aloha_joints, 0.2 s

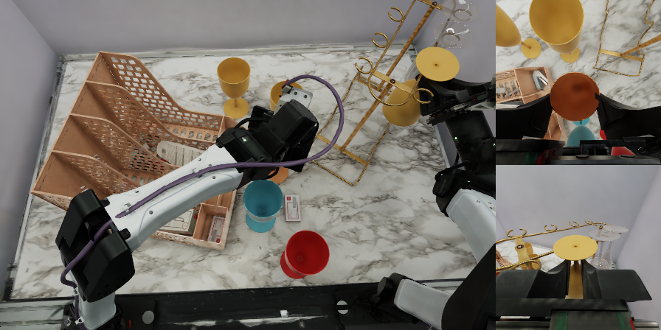R joints -27 78 36 64 -42 12, 396 -374 306, 92 28 27, 27 -96 5, 19. L joints -55 117 100 -32 -20 -21, 345 -92 148, 64 -30 -71, -43 -90 -1, 83. Camera 17 -9 797, 40 -1 -92, -5 -100 -1
[-0.952, 2.035, 1.742, -0.558, -0.346, -0.373, 0.95, -0.471, 1.360, 0.631, 1.114, -0.734, 0.201, 0.22]

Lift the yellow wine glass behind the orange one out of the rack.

[-0.953, 2.027, 1.724, -0.552, -0.346, -0.373, 1.00, -0.471, 1.361, 0.632, 1.115, -0.734, 0.201, 0.00]
